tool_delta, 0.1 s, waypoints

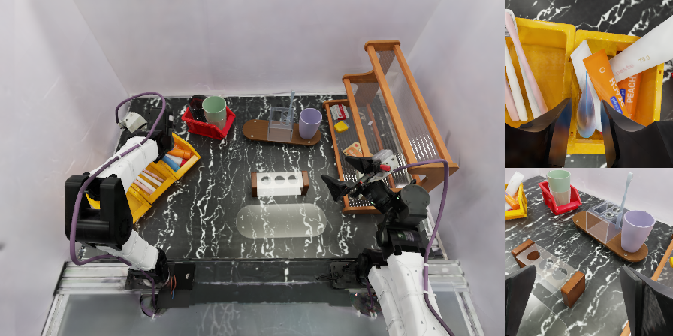R 222 622 368, -61 -5 79, 79 0 61, 90. L -347 733 511, -59 65 47, 53 -13 84, 27. Camera 849, -2 86 51, 100 2 0

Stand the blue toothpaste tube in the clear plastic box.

R500501500500500500501 L498503509501501502501
